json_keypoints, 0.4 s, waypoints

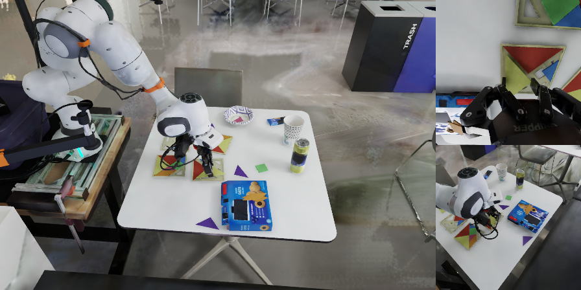R 548 -94 27, 18 2 -98, -10 99 0, 59. Camera 650 -979 920, -6 76 -65, 100 8 0
{"arm": {"points": [527.3, -96.0, 144.8, 552.5, -133.2, 26.7, 544.5, -55.0, 26.6]}}

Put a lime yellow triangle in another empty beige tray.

{"arm": {"points": [526.0, -97.6, 138.6, 550.5, -133.2, 20.4, 542.9, -57.8, 20.4]}}
